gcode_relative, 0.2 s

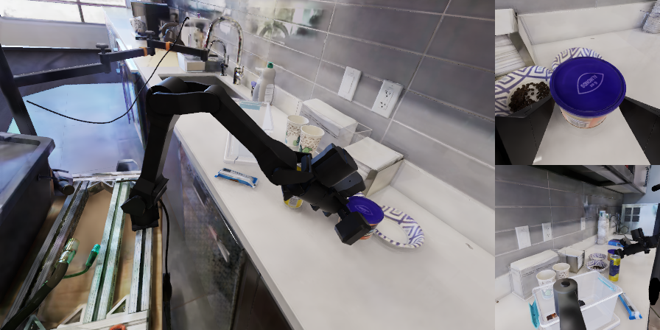R 466 -233 97, 84 -16 -52, -20 -98 -1, 75. Camera 30 -504 494, 37 74 -57, 92 -37 12

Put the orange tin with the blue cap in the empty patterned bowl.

G91 G1 X41.5 Y-5.3 Z10.6 A-0.1 B-0.1 C-3.5 S60.0
